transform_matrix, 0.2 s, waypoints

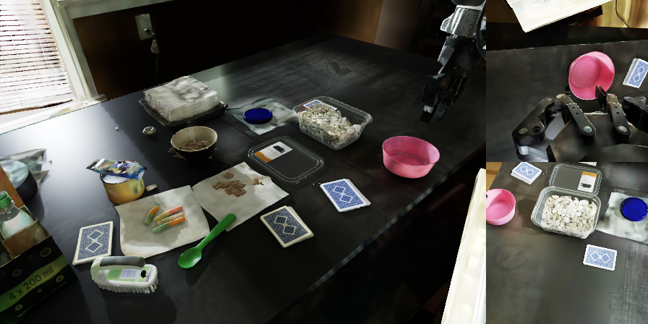R 250 247 115, -23 8 -97, -91 33 24, 48. Camera -510 199 490, 63 49 -60, 58 -81 -5
matrix: -0.344 -0.910 -0.230 0.250 -0.939 0.334 0.082 0.247 0.002 0.244 -0.970 0.115; gripper: 0.048

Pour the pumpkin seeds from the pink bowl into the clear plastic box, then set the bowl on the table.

done
